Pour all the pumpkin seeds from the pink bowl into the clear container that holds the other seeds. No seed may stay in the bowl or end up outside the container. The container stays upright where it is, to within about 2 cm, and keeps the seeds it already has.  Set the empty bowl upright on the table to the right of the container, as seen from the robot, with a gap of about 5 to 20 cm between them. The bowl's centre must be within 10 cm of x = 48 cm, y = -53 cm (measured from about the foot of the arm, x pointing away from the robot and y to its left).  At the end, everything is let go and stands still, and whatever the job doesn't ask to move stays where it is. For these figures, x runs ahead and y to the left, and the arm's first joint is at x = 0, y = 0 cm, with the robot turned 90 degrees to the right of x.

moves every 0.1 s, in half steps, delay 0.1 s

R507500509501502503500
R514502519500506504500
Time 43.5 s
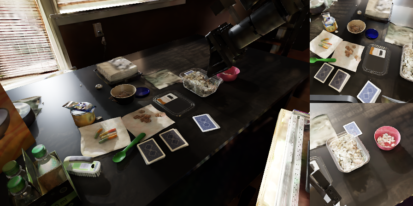C537 R540562371442569543560500580073

R541510546501514509500
R566520565502520512500
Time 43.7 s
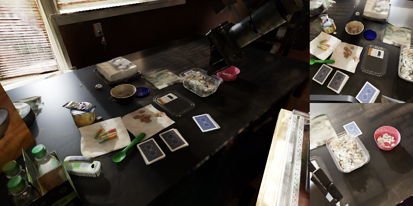C537 R542561374442567546562501578073

R593540583500528511500
R602552591499528508500
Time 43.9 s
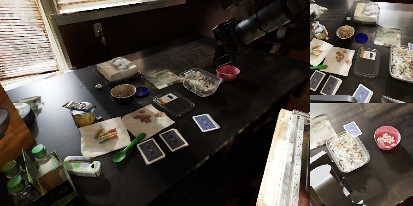C537 R548561381444564552570502572073

R605556599501528509500
R604556603502528510500
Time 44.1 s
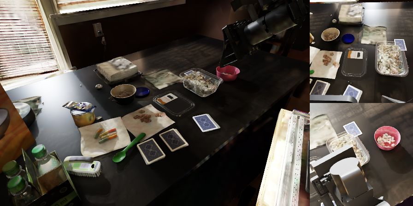C537 R559564389449563559578504563073

R600558606502528512495
R596560611502530512495
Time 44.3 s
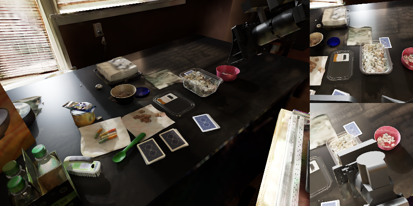C537 R569566398455560566585505553072

R595572614498530510489
R595580614496532509495
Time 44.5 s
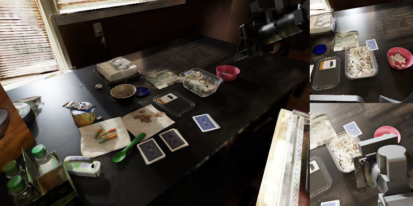C537 R579568408461558572590507543065

R592584615495534511488
R591582619496538514500
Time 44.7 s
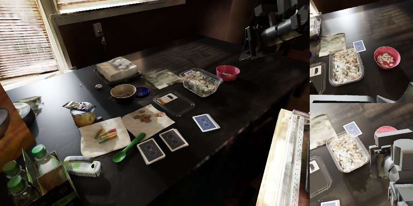C537 R588573417469558575594508533057

R580578623497540516492
R575566630501544518500
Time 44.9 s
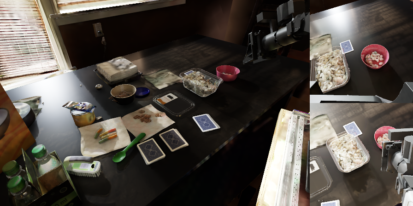C537 R595581426475559577597511523050

R557554620503542514500
R544550606503540514500
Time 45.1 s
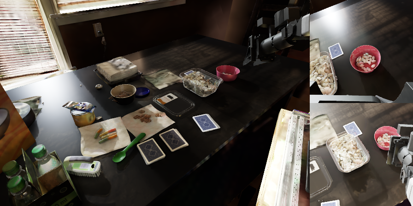C537 R600587435480559578598515513050

R528544573500530511500
R516542548496524509500
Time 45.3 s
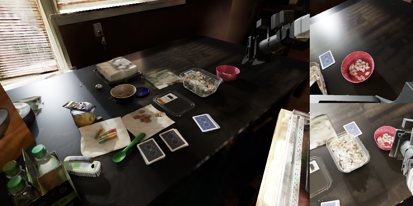C537 R603590443485558580598517506049

R513534525495516507500
R510528513494512504500
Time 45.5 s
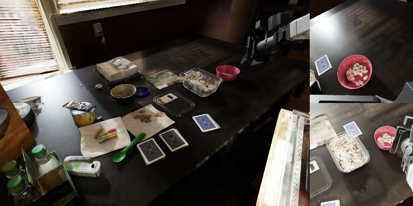C537 R604591446488557581598519501049

R508528506494508504500
R507528503495508502500
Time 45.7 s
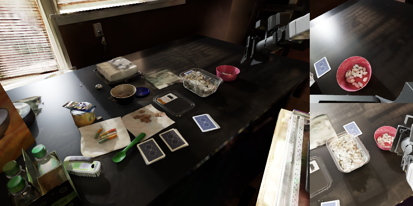C537 R604591447488557581598520500049

R507530503493506501500
R507530503493506501500
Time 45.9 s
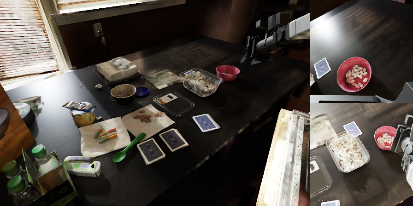C537 R604591447489557582598520500049

R506528501493506501500
R505520498496504500500
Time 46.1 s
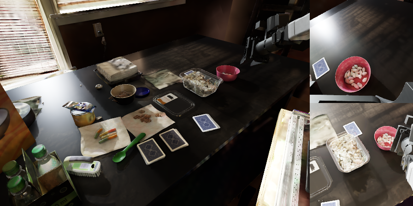C537 R604593448489558581598520498049

R503508499
hold
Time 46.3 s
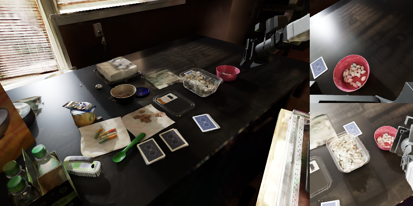C537 R604594448490559580598521497049

hold
hold
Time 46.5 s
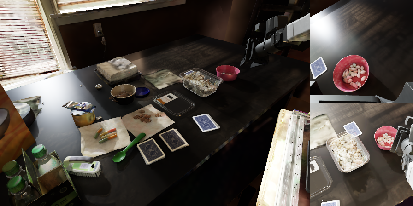C537 R605594448491559580598521496049

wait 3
R501504498
R502504496
R500504496
R502504496
R500504496
R499504497
R499504497
R499504497
R499504497
R499504497
R504504510
R508504521
R514508549
R519500578
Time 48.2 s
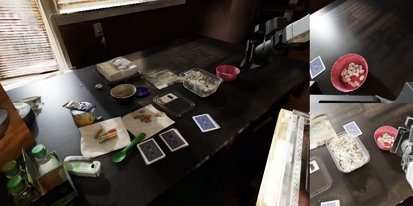C537 R606597448491560579598520495049

R515488576
R509502571
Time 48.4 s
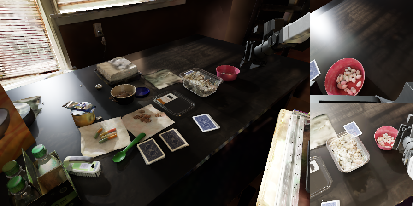C537 R608598455492560580598521494049

R501520564
R498530560
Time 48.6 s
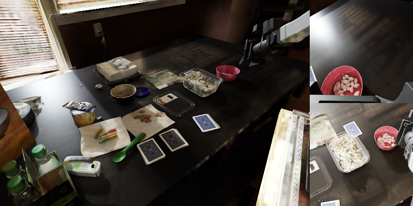C537 R609599460493558581598521494049

R491548551
R487552545
